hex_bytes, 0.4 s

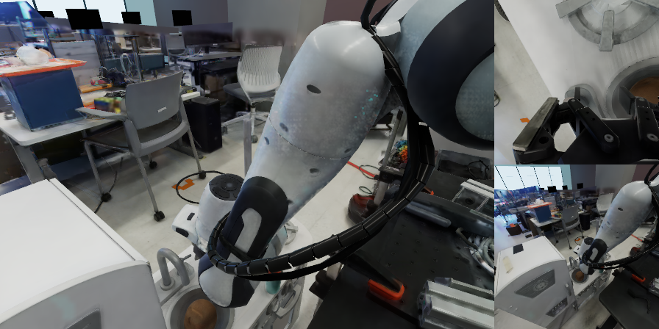R -118 576 463, -25 94 25, 41 34 -85, 56. Camera 631, 0 49 87, 100 0 0

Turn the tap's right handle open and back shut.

8287348428137FF5075B4
